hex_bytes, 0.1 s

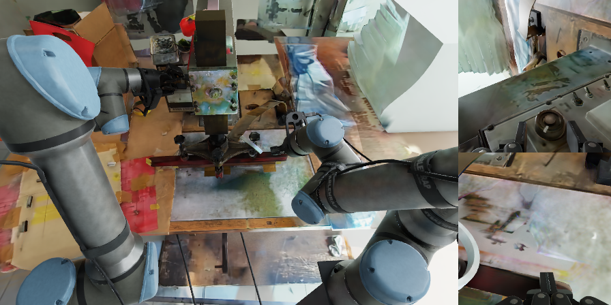R 177 689 563, -15 84 52, 97 1 26, 0. L -162 533 755, 75 41 51, -51 86 5, 42. Camera 764, -1 78 63, 100 1 0

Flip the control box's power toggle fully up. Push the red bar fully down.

7E97FF81C800800800FFF7FF7F37F9800800800863
